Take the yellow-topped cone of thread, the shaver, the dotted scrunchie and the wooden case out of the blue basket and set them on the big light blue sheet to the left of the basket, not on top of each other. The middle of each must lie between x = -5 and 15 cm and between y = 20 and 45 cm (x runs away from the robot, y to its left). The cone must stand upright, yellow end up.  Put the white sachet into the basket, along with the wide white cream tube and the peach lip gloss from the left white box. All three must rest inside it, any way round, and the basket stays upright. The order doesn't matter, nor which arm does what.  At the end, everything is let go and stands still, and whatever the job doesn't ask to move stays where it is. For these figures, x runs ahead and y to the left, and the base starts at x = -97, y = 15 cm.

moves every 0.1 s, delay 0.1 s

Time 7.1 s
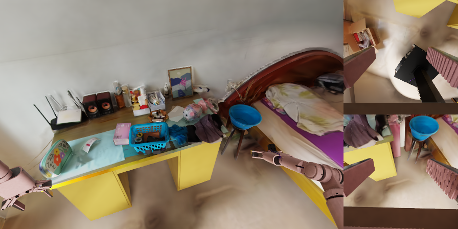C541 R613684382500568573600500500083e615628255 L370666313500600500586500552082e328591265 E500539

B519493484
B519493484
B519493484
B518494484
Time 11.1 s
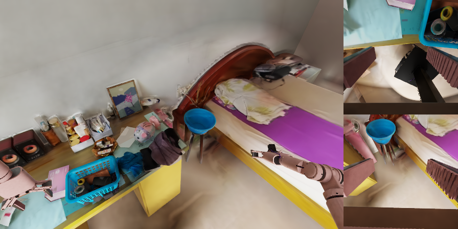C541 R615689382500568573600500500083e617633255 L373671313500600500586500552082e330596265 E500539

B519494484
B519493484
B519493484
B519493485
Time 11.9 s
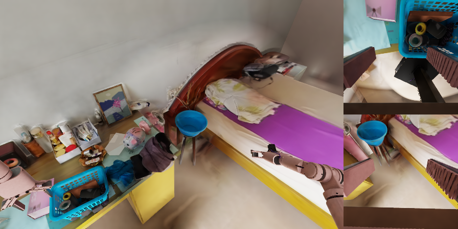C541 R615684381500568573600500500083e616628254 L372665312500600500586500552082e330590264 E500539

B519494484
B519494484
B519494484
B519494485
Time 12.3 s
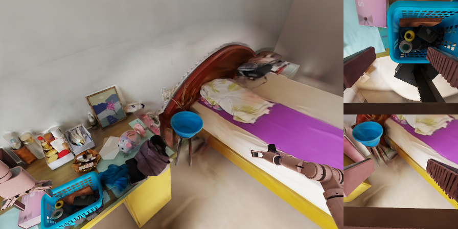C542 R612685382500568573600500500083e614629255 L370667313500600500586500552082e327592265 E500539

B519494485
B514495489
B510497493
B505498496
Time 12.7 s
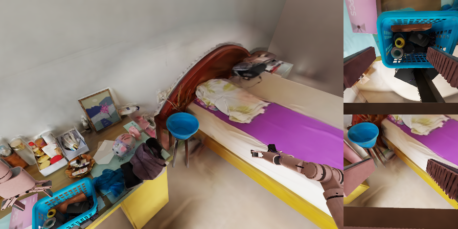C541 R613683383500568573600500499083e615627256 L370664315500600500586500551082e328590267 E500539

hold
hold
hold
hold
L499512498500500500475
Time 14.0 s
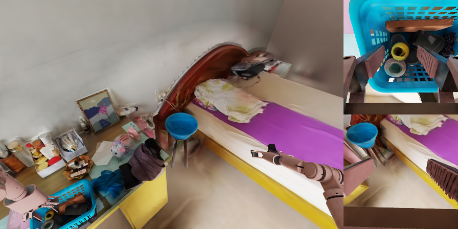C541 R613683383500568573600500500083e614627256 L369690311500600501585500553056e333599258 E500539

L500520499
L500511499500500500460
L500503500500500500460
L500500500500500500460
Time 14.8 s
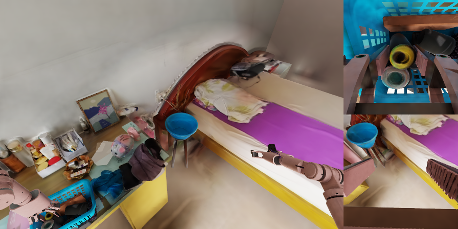C541 R613683383500568573600500500083e614627256 L369696311500600500585500553040e334601257 E500539

hold
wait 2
L499490502
L498480504
L497467507
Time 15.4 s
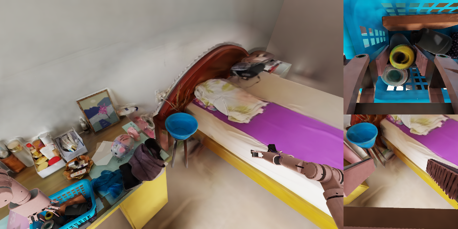C541 R613683383500568573600500500083e614627256 L369694311501600500585499553040e333600257 E500539

L497458508
L496447510
L496439512
L485446501501505501490
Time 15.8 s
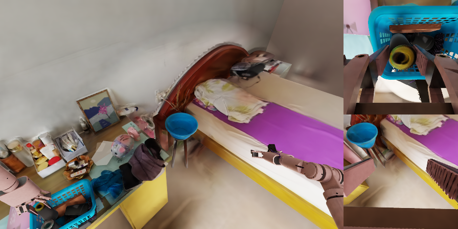C541 R613683383500568573600500500083e614627256 L368674313501600499585500553040e329593260 E500539

L475455488501511501490
L461479472500516500490
L450496464500520500490
L448502459499520501490
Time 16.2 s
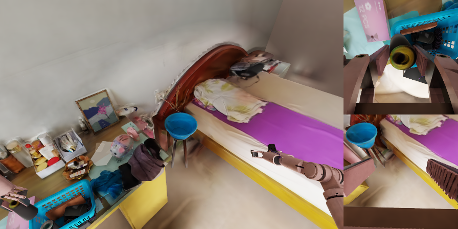C541 R613683383500568573600500500083e614627256 L355659307501600501594499534040e324583251 E500539

L448502458499520501490
L448502458499520500490
L447501458499520500490
L447501459500520501490
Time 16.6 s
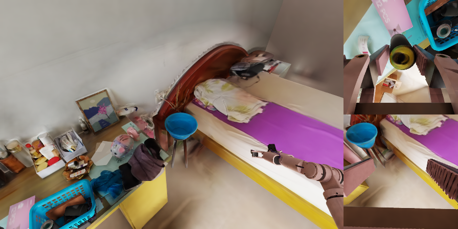C541 R613683383500568573600500500083e614627256 L333660290500600499600500500040e327578227 E500539

L448501459500520500490
L449501458500520500490
L448501459500520500490
L449501460499520500490
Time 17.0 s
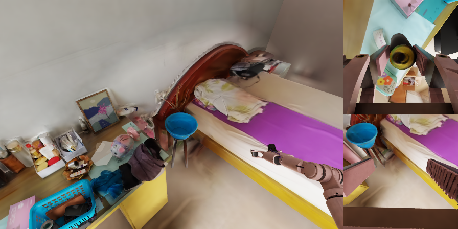C541 R613683383500568573600500500083e614627256 L311661273500600500594500467040e332572214 E500539

L448501460500520501490
L454511464500518500490
L458522467500516500490
L474537480500510500490
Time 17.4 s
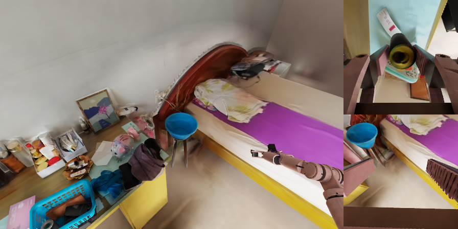C541 R613683383500568573600500500083e614627256 L289665257500600499580500440040e333569212 E500539

L490548492500503500490
L498551499
L501550500
L501538501
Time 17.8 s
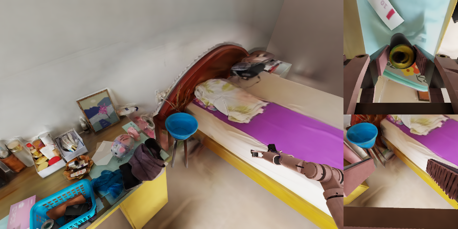C541 R613683383500568573600500500083e614627256 L284684253499600500576500435040e332577217 E500539

L501527501
L500519502
L501516501
L500509501500500500521
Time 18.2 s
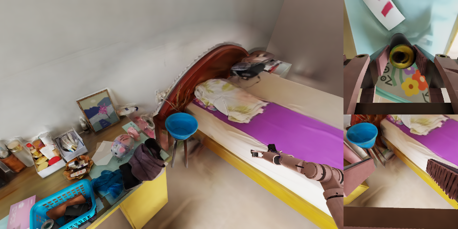C541 R613683383500568573600500500083e614627256 L284696253500600500576500435040e333583221 E500539

L501502501500500500521
L500500500500500500519
L499500500500500500505
hold
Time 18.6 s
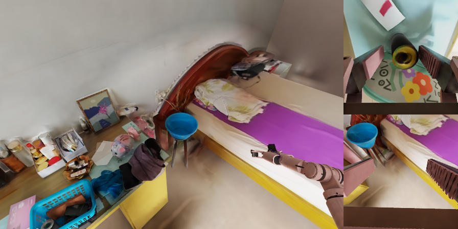C541 R613683383500568573600500500083e614627256 L284697253500600499576500435059e333584222 E500539

hold
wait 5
L500486500
L500472500
L501456501500504500500
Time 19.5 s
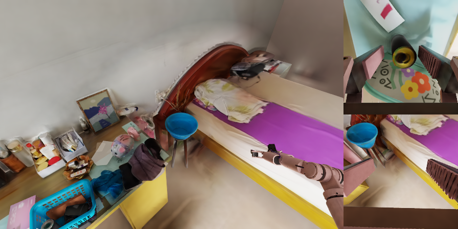C541 R613683383500568573600500500083e614627256 L285694254500600500576500435059e333582220 E500539

L503445502500507500500
L521463517500508501500
L540485532500509501500
L549496536500510499500
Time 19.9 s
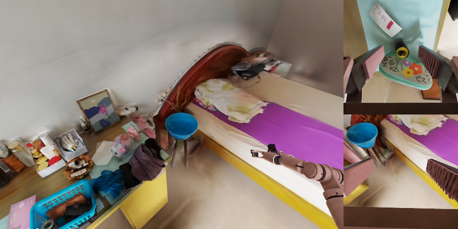C541 R613683383500568573600500500083e614627256 L291677260499600500569501428059e332574214 E500539

L549500537500509499500
L549501538500509500500
L549501539500509500500
L549501538501508500500
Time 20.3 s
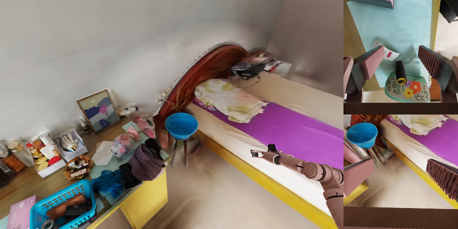C541 R613683383500568573600500500083e614627256 L312676275500600499560500420059e332576216 E500539

L550500539501509500500
L551501539501510499500
L551501539501510499500
L552502537501509498500
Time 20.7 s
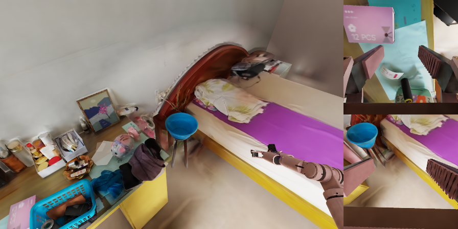C541 R613683383500568573600500500083e614627256 L334677291500600500549500413059e328581227 E500539

L553503536501510498500
L553503535501510497500
L553503533501509497500
L555504532502509497500
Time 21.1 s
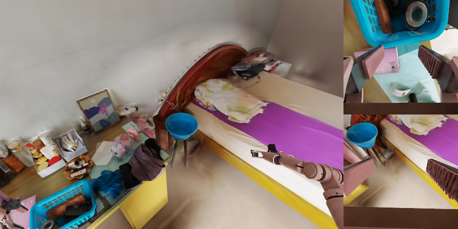C541 R613683383500568573600500500083e614627256 L356678305504600501537499407059e326587246 E500539

L557504532502510496500
L553504529501510495500
L550504527502509496500
L537503520502506497500
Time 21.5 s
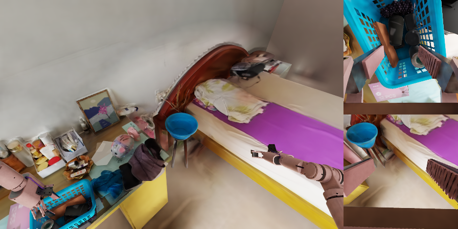C541 R613683383500568573600500500083e614627256 L379680317509600502523500403059e329594265 E500539

L527502514501504497500
L513501507
L504500502
hold
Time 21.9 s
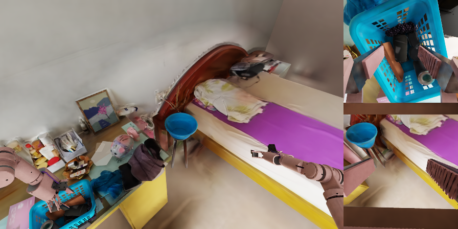C541 R613683383500568573600500500083e614627256 L388681322513599503519500402059e334598272 E500539

hold
L501514501500499500500
L501529501500497501500
L501538499499496501500
L502542499499496500500
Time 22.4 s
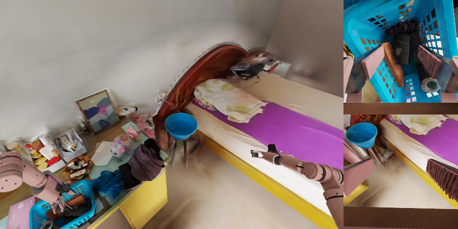C541 R613683383500568573600500500083e614627256 L388689323512599503522501402059e336601271 E500539

L501533500500497500500
L501523499
L501519499
L500518499
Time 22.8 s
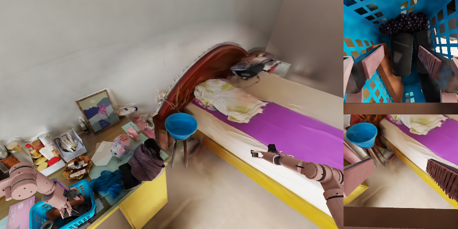C541 R613683383500568573600500500083e614627256 L388702323511599504525501403059e340606269 E500539

L500517500
L500517500
L500509500500499500460
L500502499500499500460
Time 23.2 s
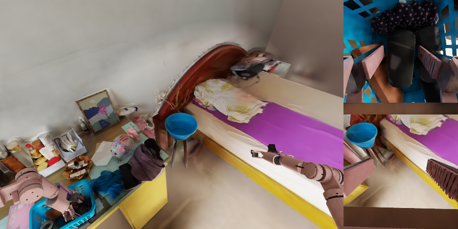C541 R613683383500568573600500500083e614627256 L388708323511599504525501403055e342608269 E500539

L499500499500500500460
L499497500500500500460
L498498498499500500460
L499498499500500500460
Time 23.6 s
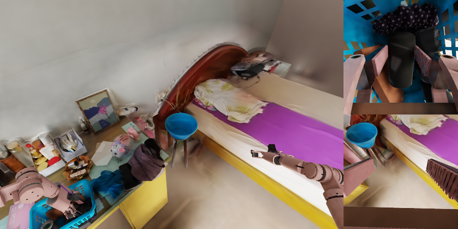C541 R613683383500568573600500500083e614627256 L389708323512599504526500403046e342608269 E500539

hold
hold
hold
hold
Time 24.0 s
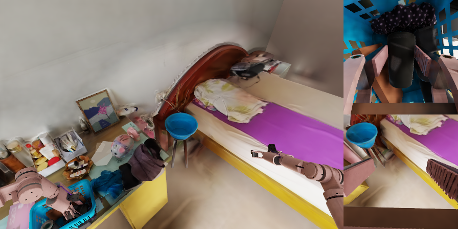C541 R613683383500568573600500500083e614627256 L389708322512599503525500403046e342607269 E500539

L501492500
L502484500
L501472499
L501462499
L501451499
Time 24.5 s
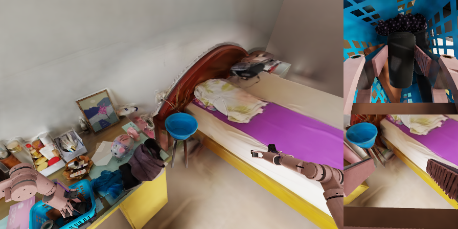C541 R613683383500568573600500500083e614627256 L390698322512599503525500403046e339604269 E500539

L501443499
L488445494500499501490
L476452489500497502490
L459473481499494504490
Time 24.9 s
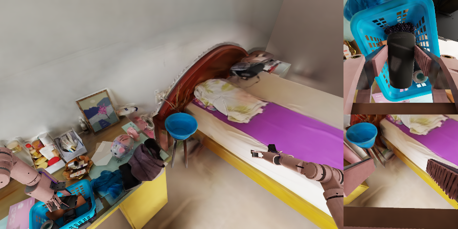C541 R613683383500568573600500500083e614627256 L387676320511599503527500404046e332595270 E500539

L447493478498493504490
L441500473497492505490
L442501474498491505490
L445502469499491503490
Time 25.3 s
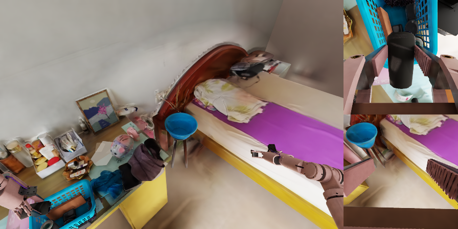C541 R613683383500568573600500500083e614627256 L365671310505600502537500407046e324585255 E500539

L447502465500491501490
L455502456501491498490
L461502451503491495490
L468507447504490492490
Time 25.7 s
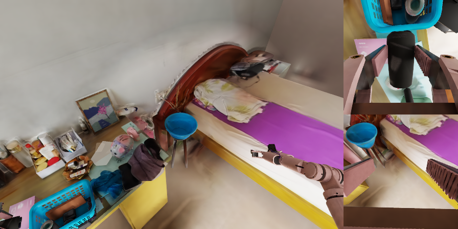C541 R613683383500568573600500500083e614627256 L345672295507600504547500412046e327579230 E500539

L473512445505490490490
L481526459506493490490
L487539474506495491490
L496546488505497491490
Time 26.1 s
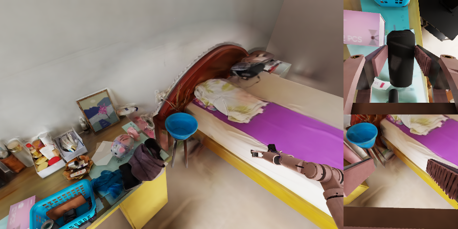C541 R613683383500568573600500500083e614627256 L335681277520597514556500417046e337577209 E500539

L500549497505498492490
L502547501505499493490
L502544502505499493490
L501533502503499496490
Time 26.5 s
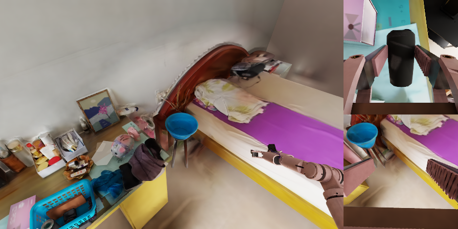C541 R613683383500568573600500500083e614627256 L334701275531593521557500418046e340587213 E500539

L501523502
L501518502
L501515501
L500508501500500500514
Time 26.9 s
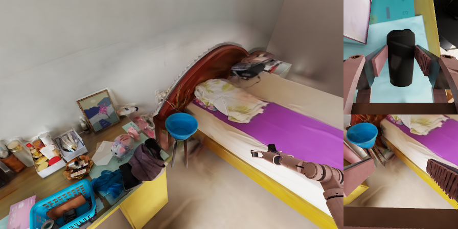C541 R613683383500568573600500500083e614627256 L334710275532592523558500418046e341594218 E500539

L500502500500500500513
L501500500500500500511
hold
hold
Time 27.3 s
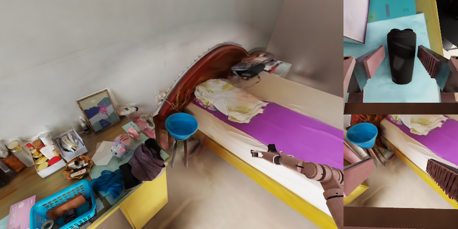C541 R613683383500568573600500500083e614627256 L334712275532592523558500418057e341594219 E500539

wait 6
L500487500
L500474500
L498461498499501501500
L498452498499501502500
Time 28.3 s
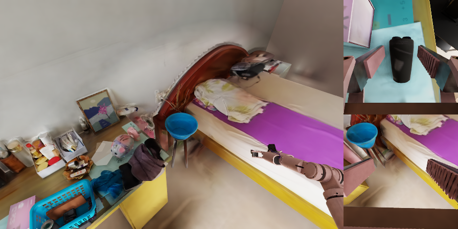C541 R613683383500568573600500500083e614627256 L335704276533592523558500419057e341590215 E500539

L498446499496501507500
L498444499492500511500
L508456517491501512500
L515470535491502514500
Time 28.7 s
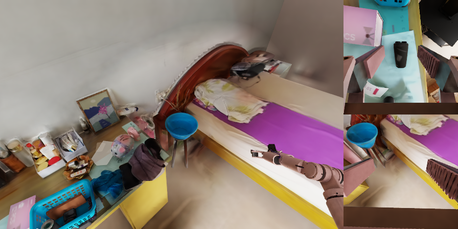C541 R613683383500568573600500500083e614627256 L335682277522596515559499419057e337578210 E500539

L523485548493503513500
L527497554495503511500
L533502551499501510475
L539502550503502510475
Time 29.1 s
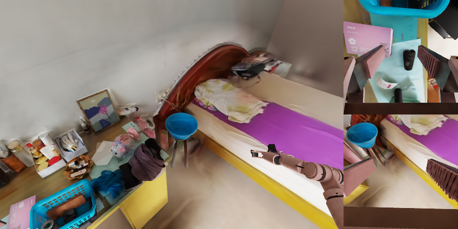C541 R613683383500568573600500500083e614627256 L345677295503600504558502419053e328582229 E500539

L545503544507502509483
L549504540511502509500
L550505532511502507500
L548504529511502506500
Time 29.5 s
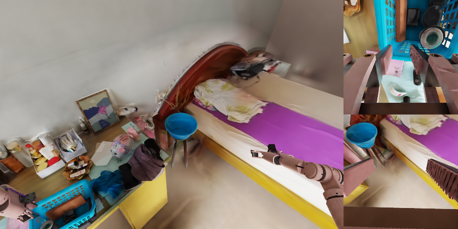C541 R613683383500568573600500500083e614627256 L362679313488598516556520420032e331596249 E500539

L535503521508501504500
L526502515506501503500
L512501508503501502500
L504500501
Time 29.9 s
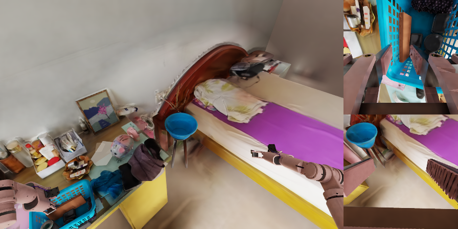C541 R613683383500568573600500500083e614627256 L375680321482595527553532422032e341608257 E500539

hold
hold
L500514503
L501527505
L500536505
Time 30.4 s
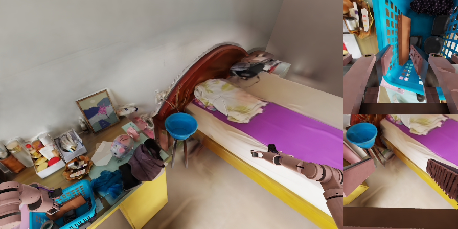C541 R613683383500568573600500500083e614627256 L376684322482595527553532421032e342609257 E500539

L500541506
L499533505
L499523503
L499512502
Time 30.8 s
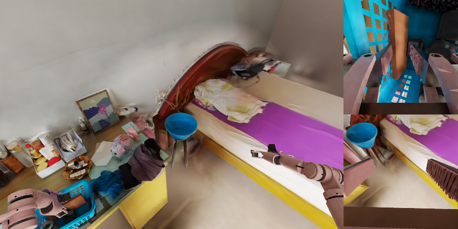C541 R613683383500568573600500500083e614627256 L376699324482595527553532421032e344611257 E500539

L499503500
hold
hold
hold
